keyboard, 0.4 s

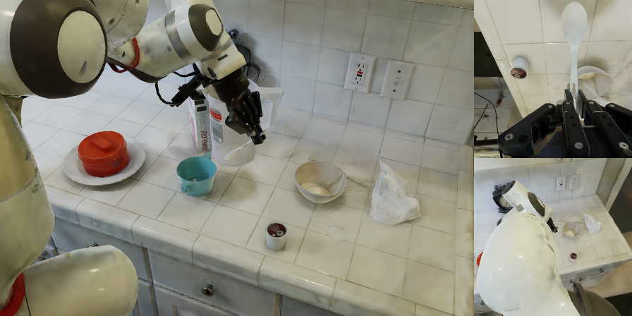R 49 584 807, 45 87 -21, 41 1 91, 12. Camera 771, 0 62 78, 100 0 0

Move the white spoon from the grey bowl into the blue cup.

> a44 f5 s3 e8 l1 x12
